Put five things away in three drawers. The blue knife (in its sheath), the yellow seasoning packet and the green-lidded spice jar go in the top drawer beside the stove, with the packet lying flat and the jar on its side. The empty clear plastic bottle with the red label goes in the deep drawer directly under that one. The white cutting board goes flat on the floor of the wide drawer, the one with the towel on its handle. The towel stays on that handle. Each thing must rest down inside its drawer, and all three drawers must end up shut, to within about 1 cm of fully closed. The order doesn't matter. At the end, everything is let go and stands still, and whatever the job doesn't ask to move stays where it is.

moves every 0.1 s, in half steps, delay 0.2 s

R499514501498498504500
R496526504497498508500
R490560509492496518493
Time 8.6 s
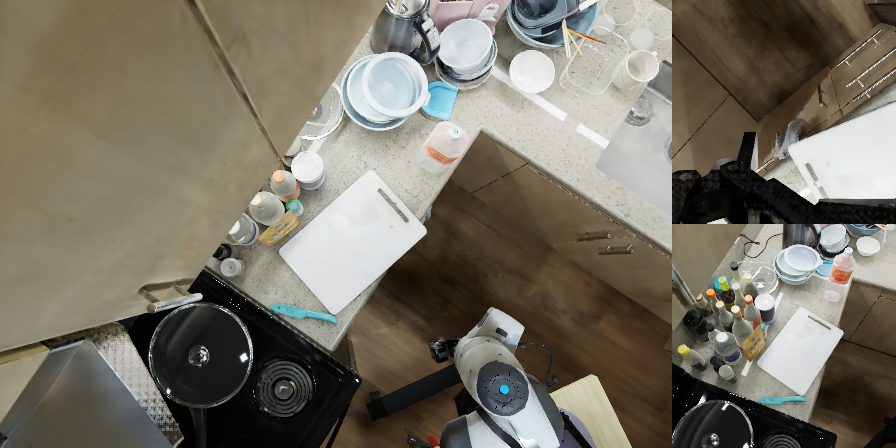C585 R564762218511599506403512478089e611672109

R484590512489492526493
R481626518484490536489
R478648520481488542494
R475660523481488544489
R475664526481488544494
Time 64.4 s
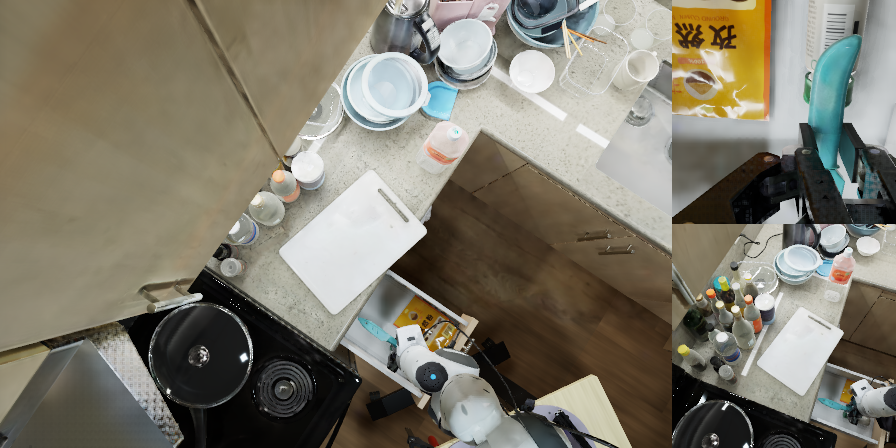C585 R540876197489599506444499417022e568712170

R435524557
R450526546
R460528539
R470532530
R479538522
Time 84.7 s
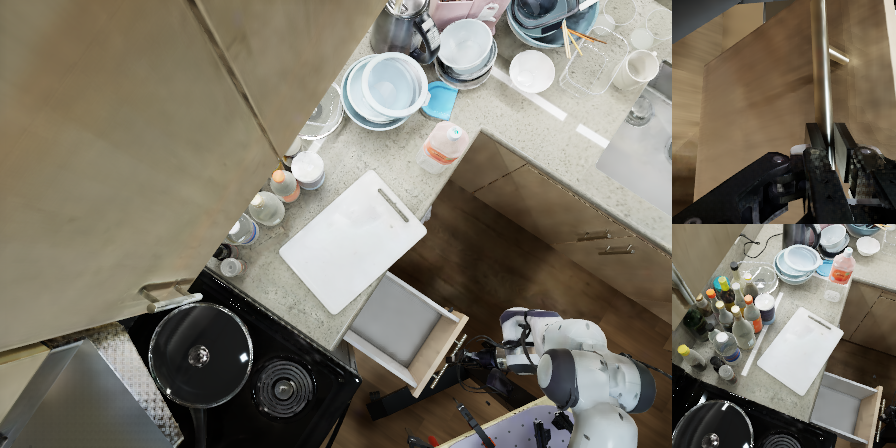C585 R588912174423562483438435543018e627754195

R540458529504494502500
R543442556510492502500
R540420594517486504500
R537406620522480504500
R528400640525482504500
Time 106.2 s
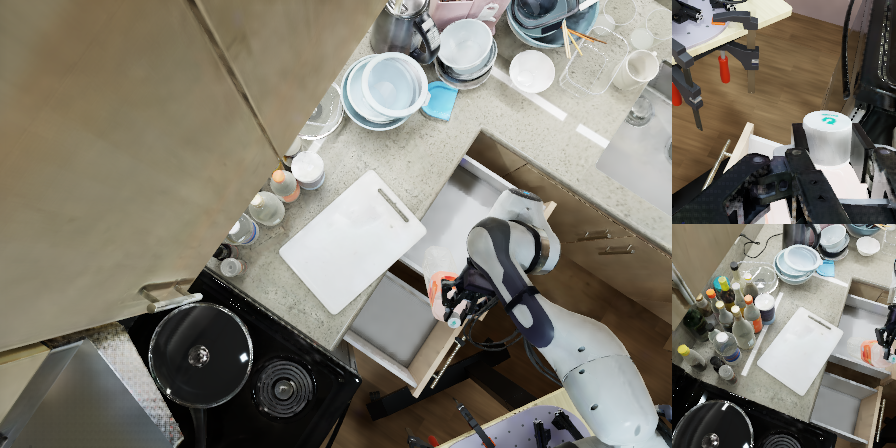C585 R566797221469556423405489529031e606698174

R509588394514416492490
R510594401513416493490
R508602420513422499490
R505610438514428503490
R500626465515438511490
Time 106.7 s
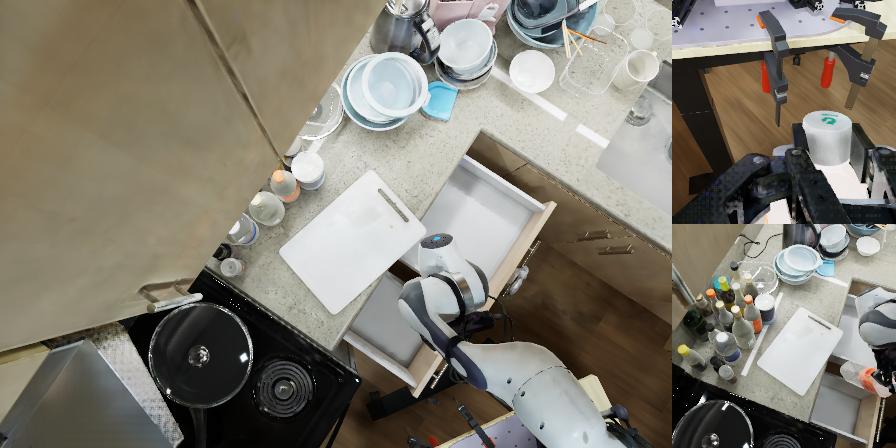C585 R569813198520559422403499474031e595696170

R496636484515444516490
R493644498516450520490
R491648505516452523490
R487648509517460525490
R484646512519466526490
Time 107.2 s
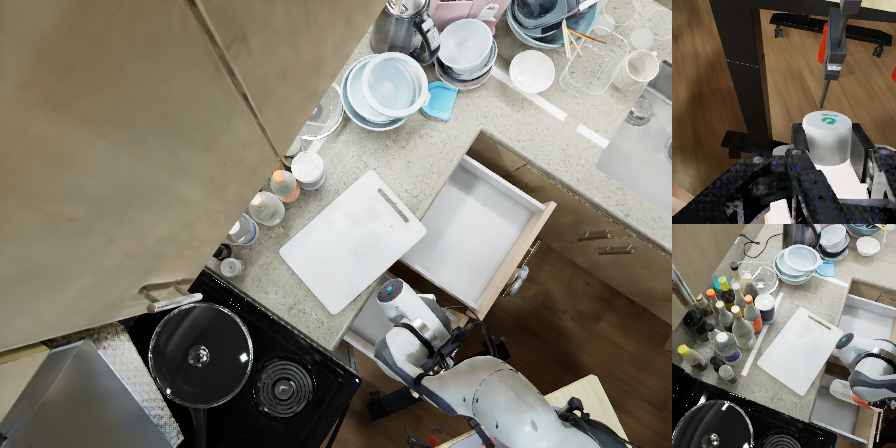C585 R571841188550566444424502435031e585701171

R482642516523476528490
R484640521526484531490
R483638523527492532490
R485636525528498534490
R480634526530502532490e487572533
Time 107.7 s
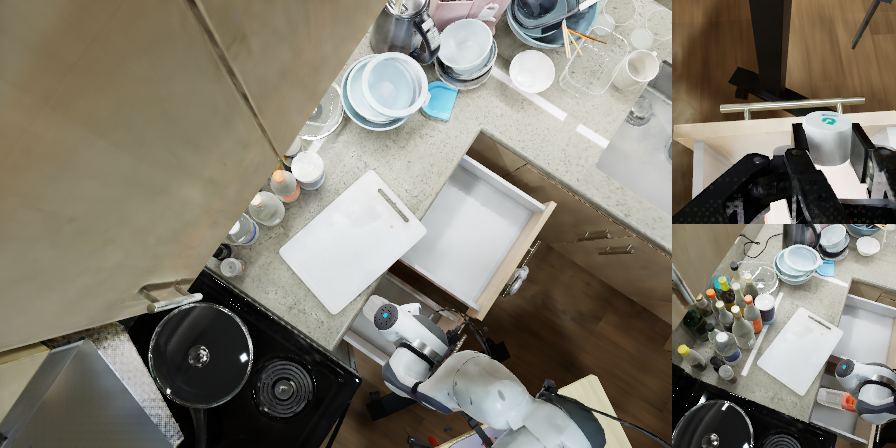C585 R570869188547579461438499422031e581711177

R478632529528502531490
R470628530527502529490
R465628535526500528490
R459626544524498524490
R454626550525496521490
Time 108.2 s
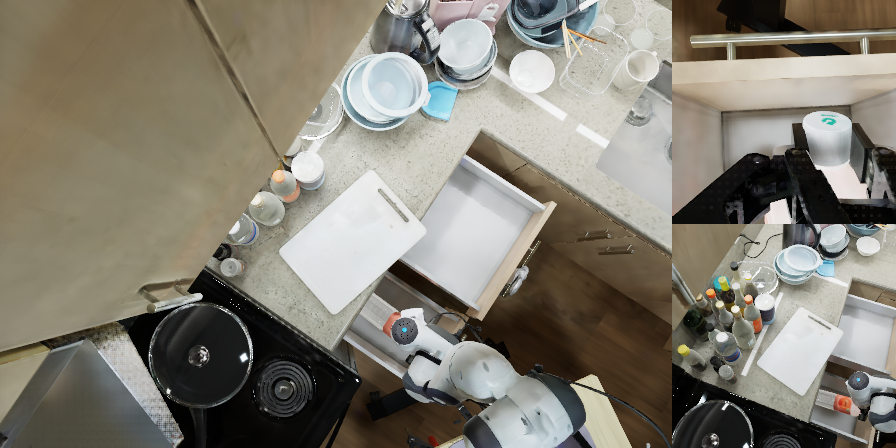C585 R568895188530591473438497421031e579726184

R451626553523496519490
R451626553523496519490
R454624553522496518490
R457622553521496516490
R460616553519496515490
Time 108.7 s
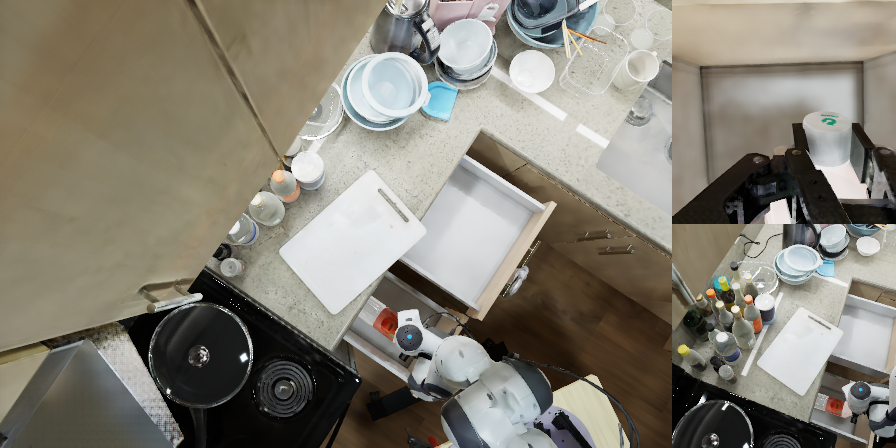C585 R562917190519596482440497420031e574746186

R461608555519496512490
R468594554518496511490
R471584554518496511490
R474574551515498511490
R477566549515498511490
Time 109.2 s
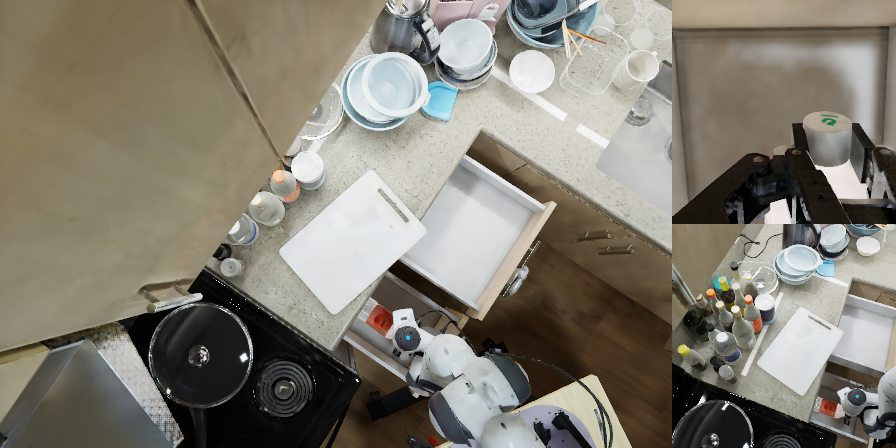C585 R558936191513598487441497419031e572766185

R478562547514498509490
R480560546514496509490
R482556546512496508490
R484552545512496508490
R484542542511496506490
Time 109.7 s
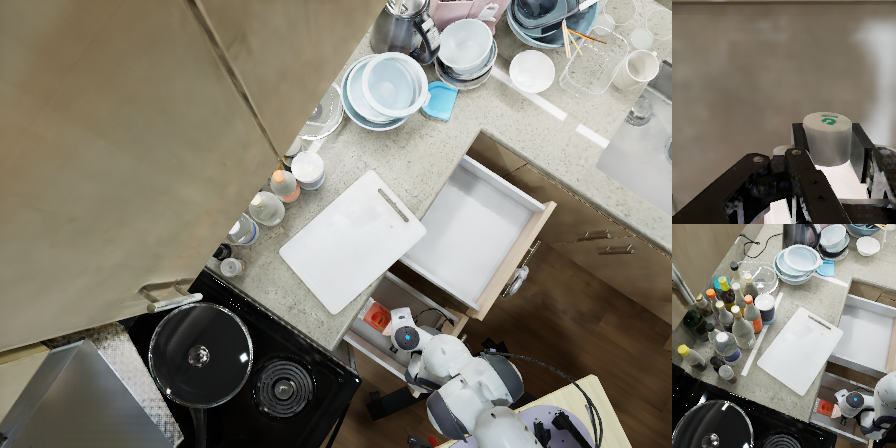C585 R556948193509599490441497419031e573778182

R486532540511496506490
R487520539510496505490
R488510538510496505490
R488502538508496503490
R490498536508496503490
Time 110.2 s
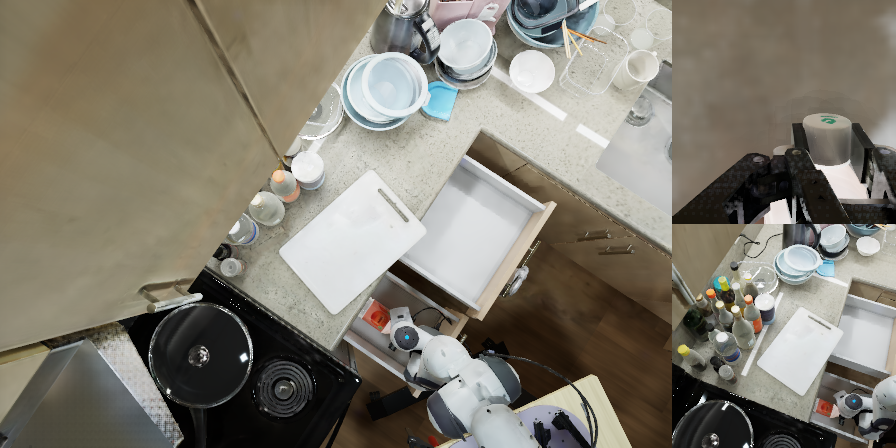C585 R555955194508599492442498419031e574785180

R489496535508496503490
R490496534507496505490
R492496529506496503490
R495498521504498502490
R495500510
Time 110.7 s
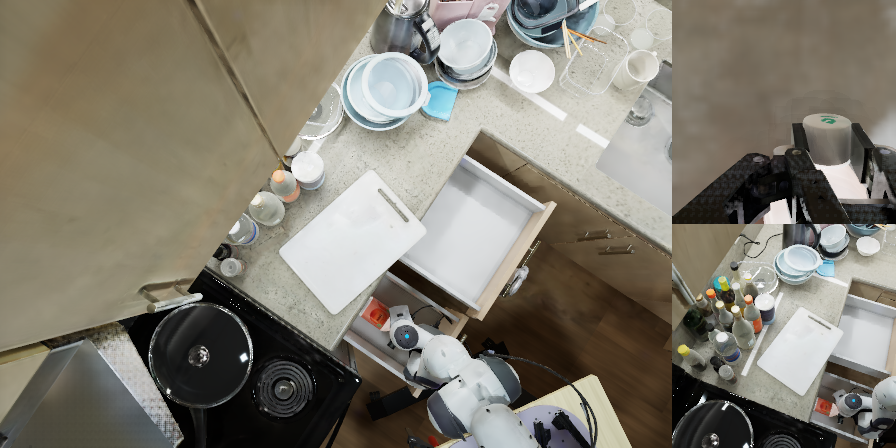C585 R555955196507600494442499418031e574786180

hold
hold
hold
hold
hold
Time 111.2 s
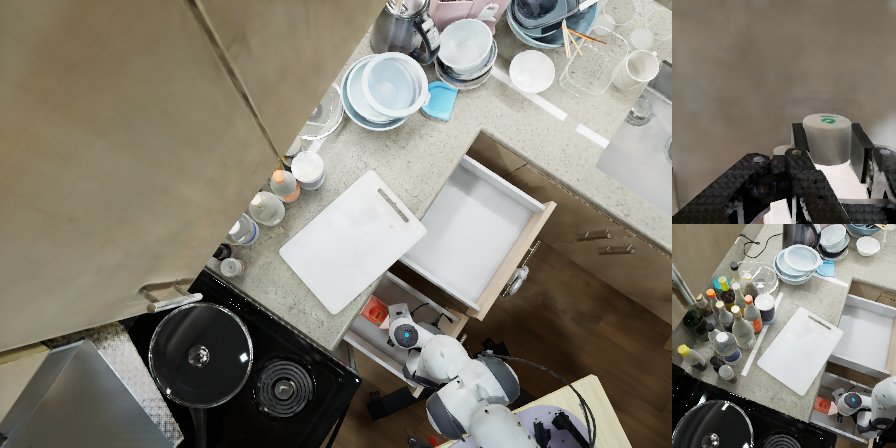C585 R554955198506600495443500418031e574786179

hold
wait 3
R500496500500500500524
R500496500500500500524
R500494500500500500524
R503494500500500500516
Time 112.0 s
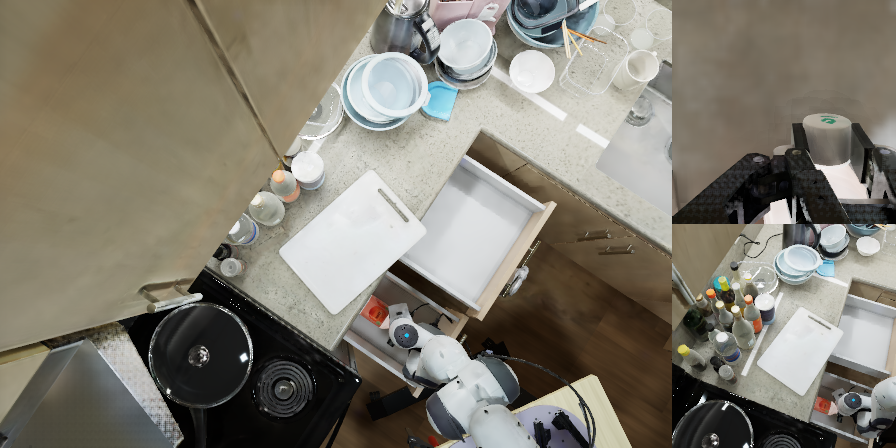C585 R554955198506600496443500418035e574786179

R504480499500500500506
R507466496
R513430491
R519394488
R529354487500498489491
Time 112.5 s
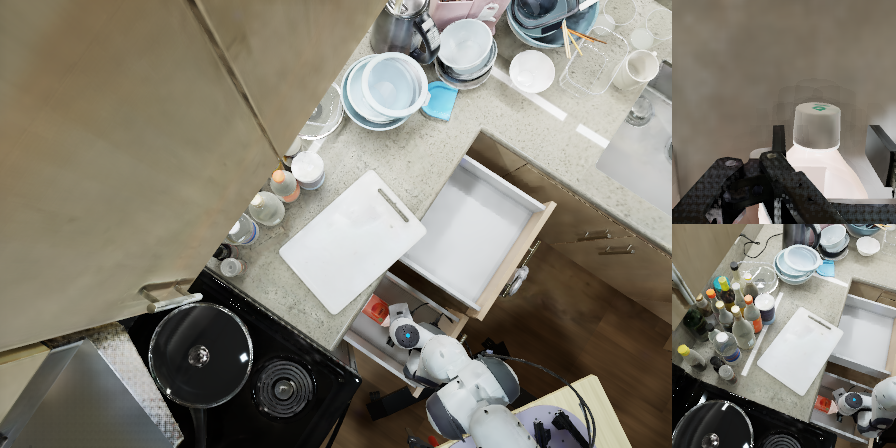C585 R553954199505600497443500418055e573784179

R536322489502496482491
R546302493510494469477
R551292494514492460483
R561294490516492453468
R571302486516494447478
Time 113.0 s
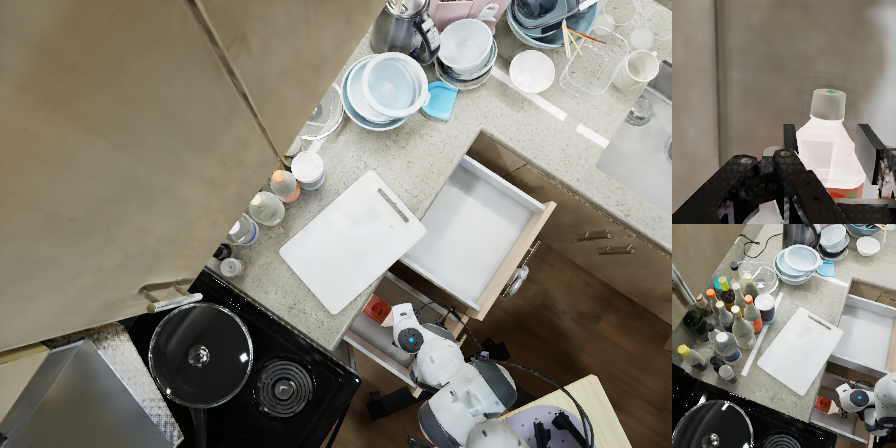C585 R557933203511599502447507415037e564765179

R592324467504504448472
R608342452494512452479
R630368429476526459488
R645386416465536465500
R646406401457542471500
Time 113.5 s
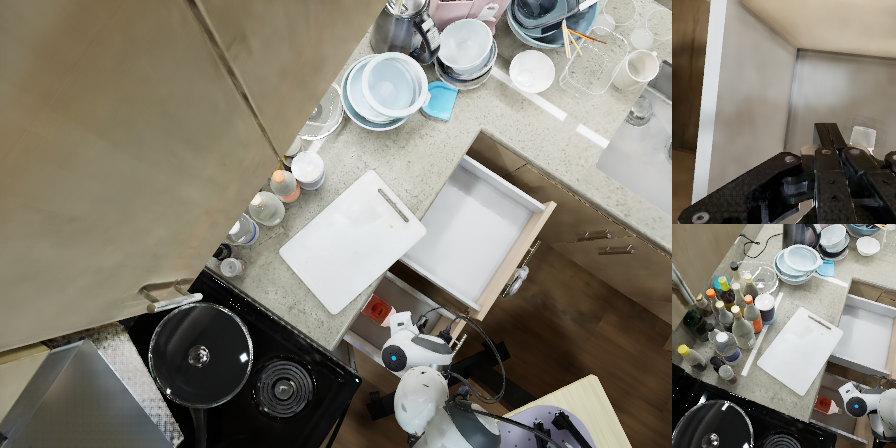C585 R569905202539592509456527415001e551739167

R637420395453544478500
R615456400459534491500
R593488403466524501500
R565540411480508516500
R543584417490496528500
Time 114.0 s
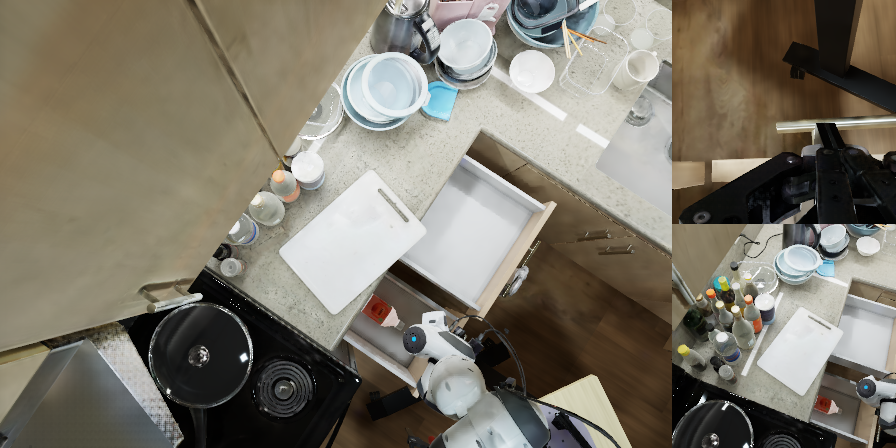C585 R595893188552583479441517421000e565728176

R521608432499490534500
R515618443501486534500
R501594466502486526500
R488572490501488518500
R471542516500492511500
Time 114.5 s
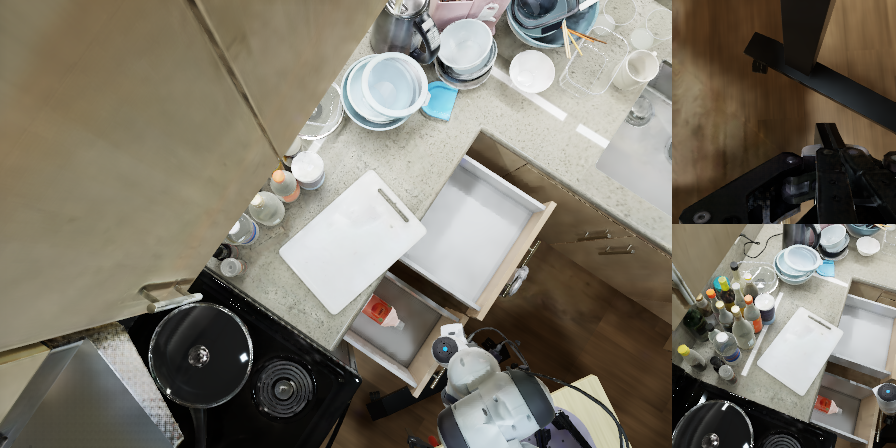C585 R602907176537590476440504420000e571738184

R458522531501494507500
R443510539502498509500
R439506537504500510500
R427504542511506517500
R405506560517510525500
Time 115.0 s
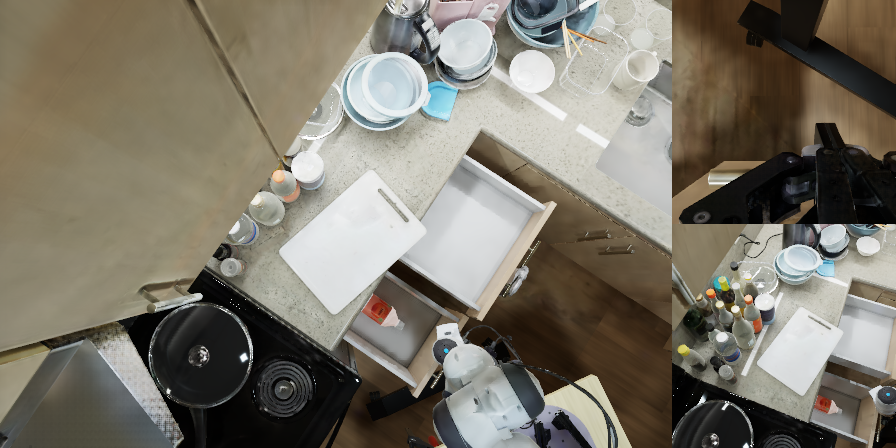C585 R598915178532592479443502418000e570746185

R379508576527516535500
R362508589531520542500
R350510597531524548500
R346512598526528552500
R344514597522530556500
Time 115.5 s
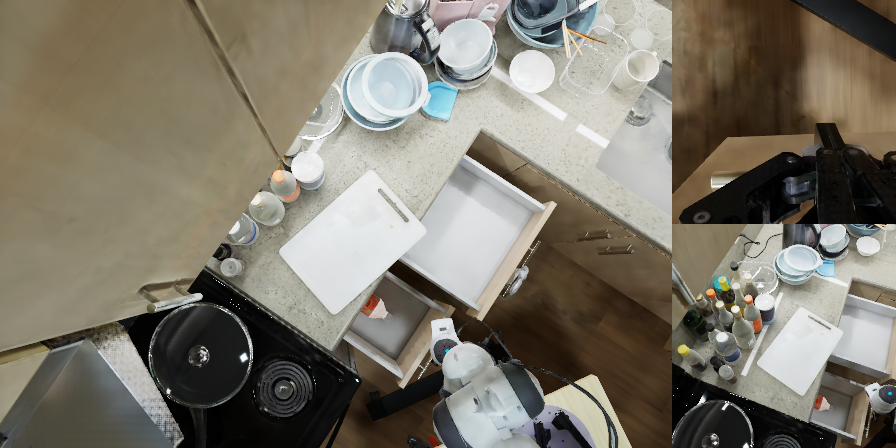C585 R585915188517598490439502421000e571747185

R346516595516530559500
R350514594512530560500
R352514593507528561500
R362512589509520557500
R369512585509516554500
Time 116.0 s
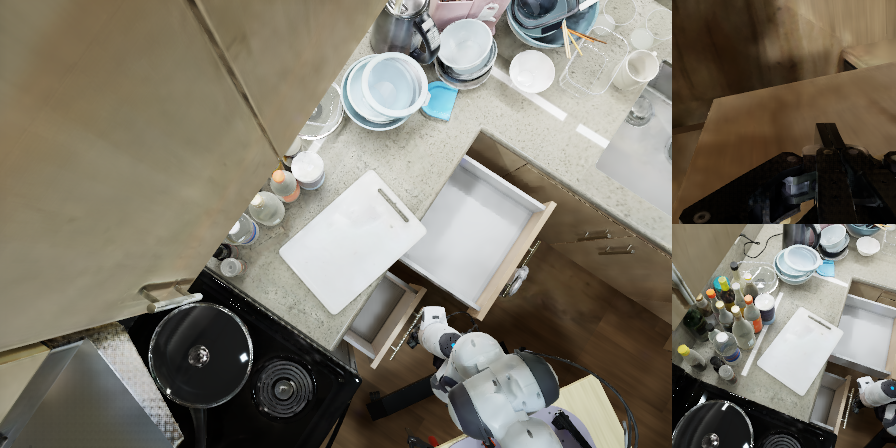C585 R561916203485599501428490432000e581752190

R384510577511510544500e591588514
R394508568513506537500
R403506562513500532500
R408502557513498529500
R414500554512496525500
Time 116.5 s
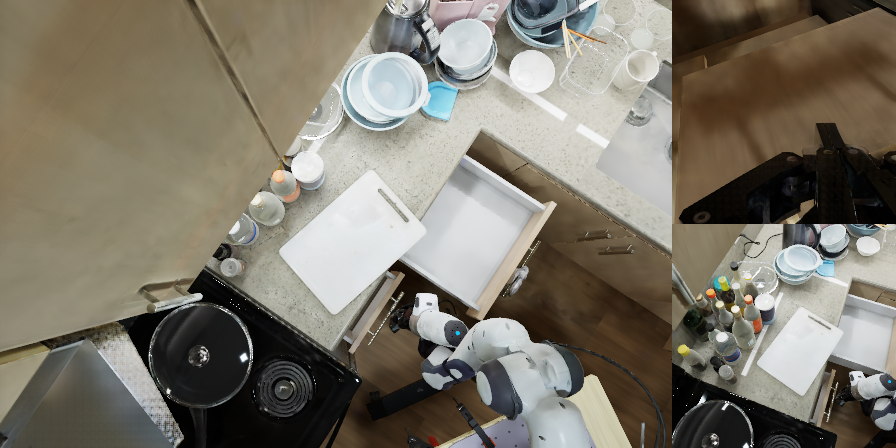C585 R543918215461592508427474437000e598764195

R420498552512496522500
R429498547509496519500
R435496541507496513500
R442496537504498510500
R448496532503498506500
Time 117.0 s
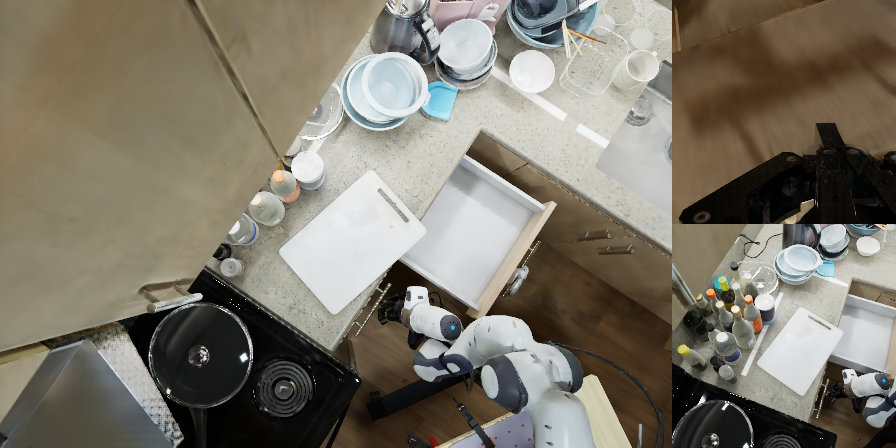C585 R532919222451586513431470434000e603773194

R451496532
R453496529
R455496528
R456494526
R461494522
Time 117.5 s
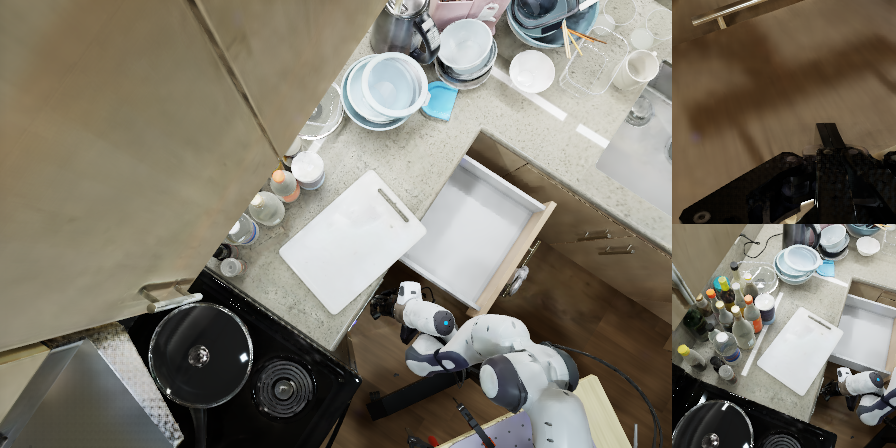C585 R526919227449585514431469434000e602776193

R467494520
R472494514
R477494513
R480494510
R481494509
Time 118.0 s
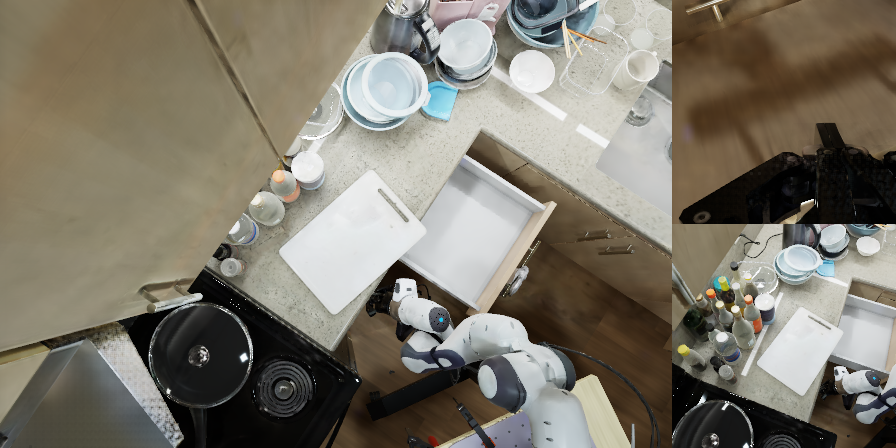C585 R523919229448584515431469434000e602777192

R481494509
R483494508
R484494506
R489494502
R493492501
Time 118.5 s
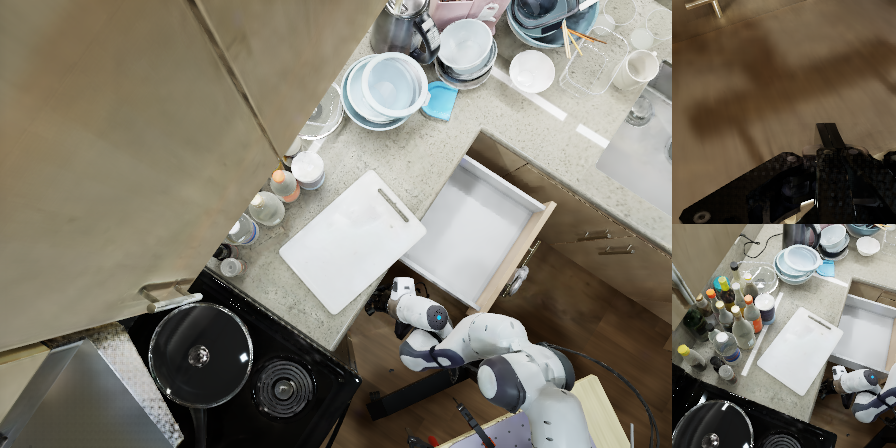C585 R521919230449585514432470433000e602778192

R493492501
R493492501
R505492493
R516492485
R543484464499498501500
R568476443496496498500
R594452416493486490500
R615430397488478481500
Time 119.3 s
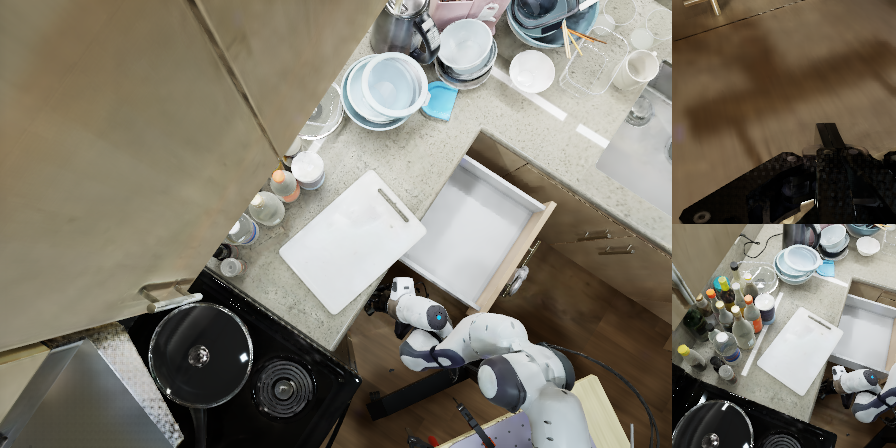C585 R521919229448584514433470432000e602777193

R615390400489476470500
R610356410489476464500
R602328431495484459500e430240486
R598312448500496456500
R599306463505510455500
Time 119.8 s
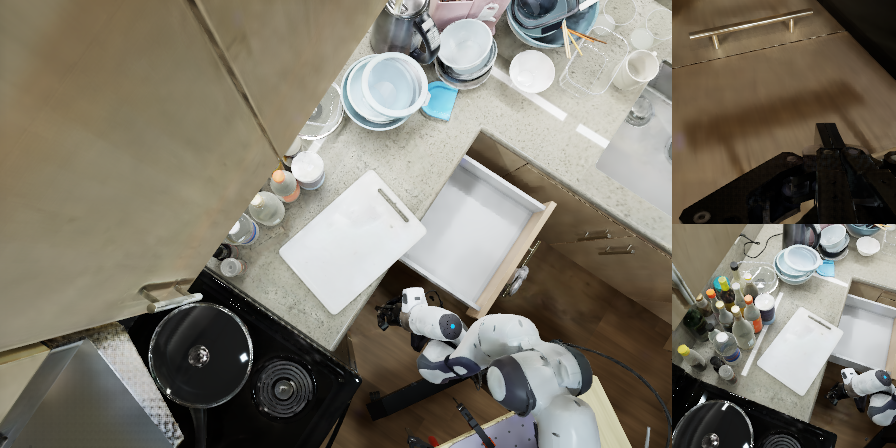C585 R532908218453588506440473424000e601759195

R597300473509518456500
R581300485512524462500
R570304493513528467500
R541314500510530475500
R515324508508530482500
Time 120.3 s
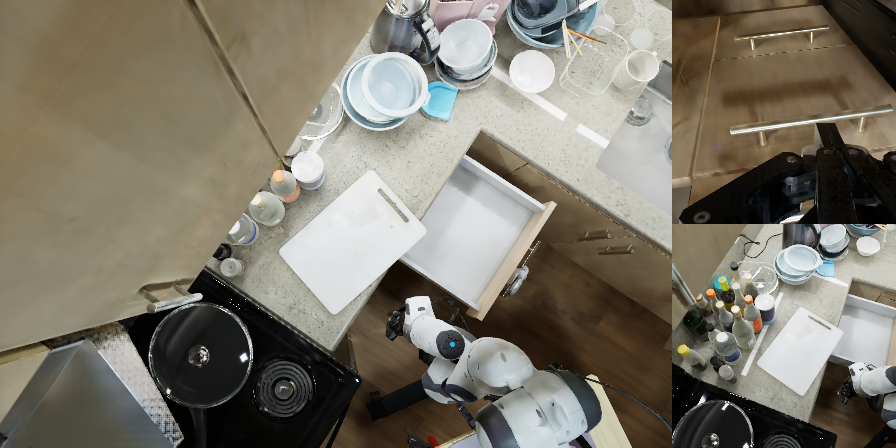C585 R538878217471595512436490424000e585722185

R485336516506530492500
R466348525504530496500
R448372529503526500500
R432392533501522501500
R413430542501516501500
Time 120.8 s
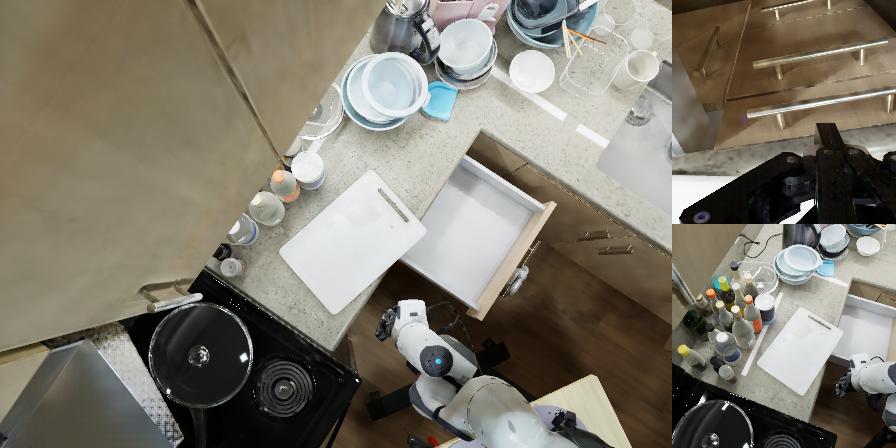C585 R530849222479595521427499431000e581698166

R399462552501510501500
R386496559501506501500
R374524567500502503500
R367544574500500503500
R362554578500498503500
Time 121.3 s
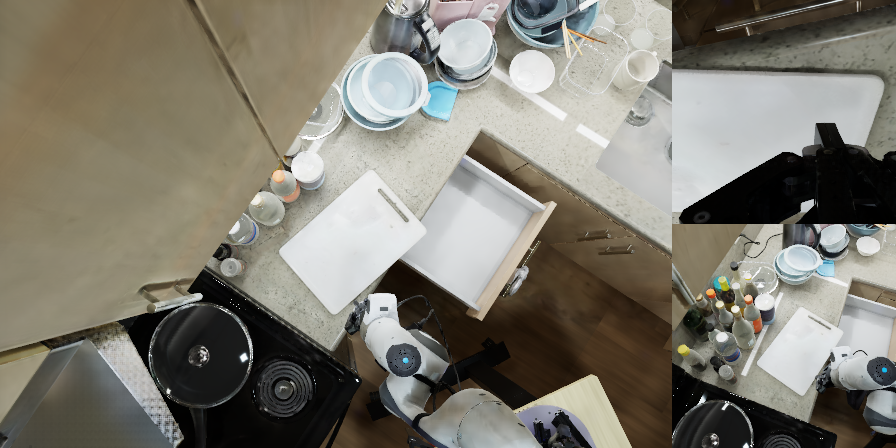C585 R511835229478594525426500433000e580694161

R359556583500498503500
R355556584501496501500
R356554586501494501500
R356552586503494503500
R368554584503494503500
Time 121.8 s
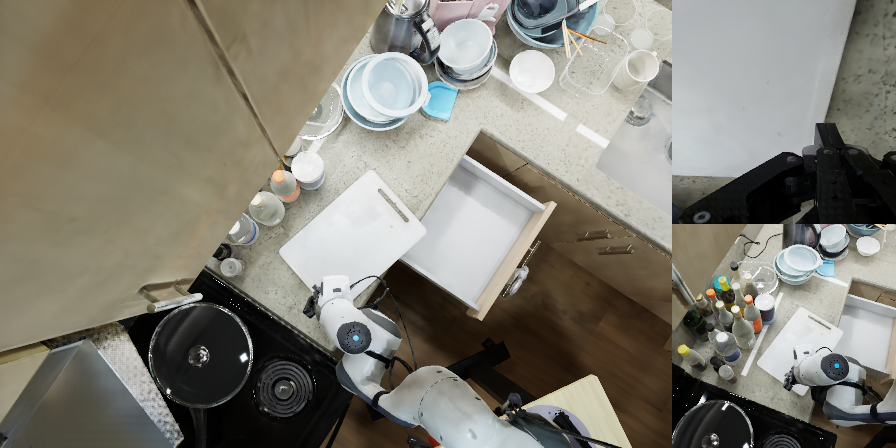C585 R481841241474593525430500429000e568712169

R380558583501494501500
R408562574
R429564565
R454560550
R470554538
